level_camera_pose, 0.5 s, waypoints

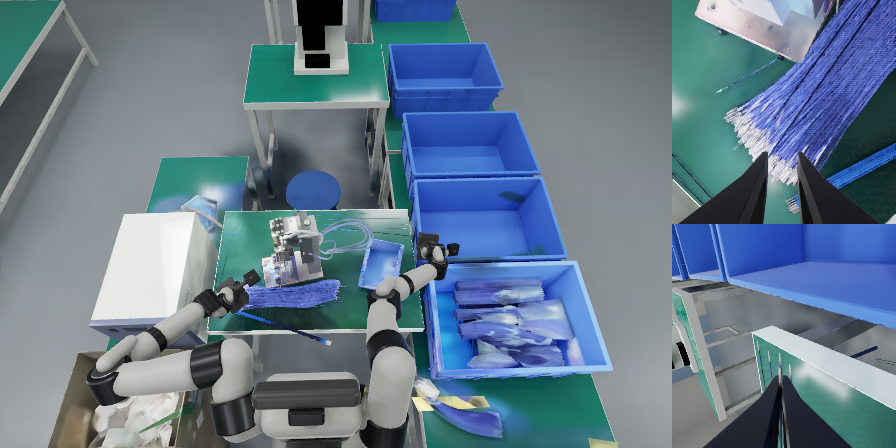R 330 1220 697, 4 60 80, -8 80 -60, 1. L -311 1209 471, 20 89 41, 61 21 -76, 18. Camera 1288, 0 85 53, 100 0 0
R583805424504560580492580440001 L422802368520589541561521424018

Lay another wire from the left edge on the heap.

R583805424504560580492580440000 L410804381508594533587510451019
